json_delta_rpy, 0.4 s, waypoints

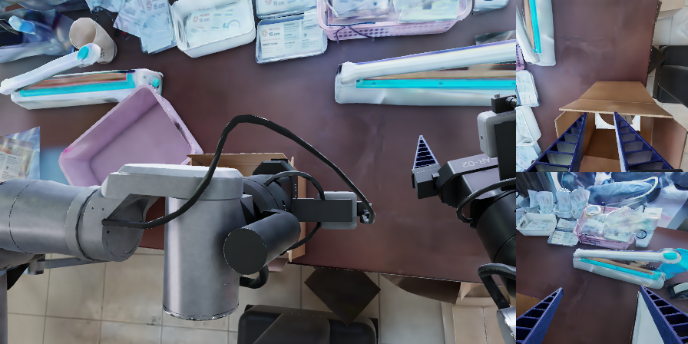R 438 -328 344, 77 19 -61, 25 -97 1, 103. L 341 -100 306, 18 -16 -97, -98 -2 -18, 37. Camera 298 -198 900, 14 25 -96, 5 -97 -25

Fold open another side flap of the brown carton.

{"left": {"position": {"x": 1.6, "y": 3.4, "z": -32.4}, "rotation": {"roll": -0.3, "pitch": 0.0, "yaw": 0.1}}}
